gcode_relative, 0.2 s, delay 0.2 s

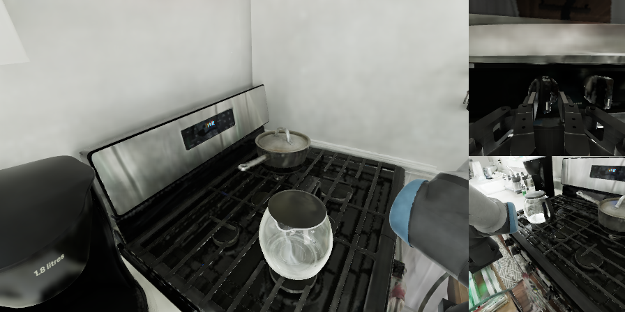R 102 -418 -64, 97 16 -17, -16 99 0, 28. Camera 218 364 485, 55 -69 -47, -80 -59 -6

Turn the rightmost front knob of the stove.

G91 G1 X-0.3 Y0.3 Z0.5 A-10.4 B-0.7 C1.2 S27.9
